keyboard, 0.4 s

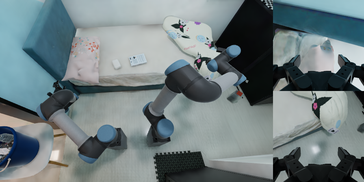R 634 847 682, 13 92 36, 95 0 -32, 85. L -819 1134 676, -14 26 96, -29 -93 21, 85. Camera 1231, -1 89 46, 100 1 0

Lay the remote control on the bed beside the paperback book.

R> a46 r49 s66 k5 q4 j1
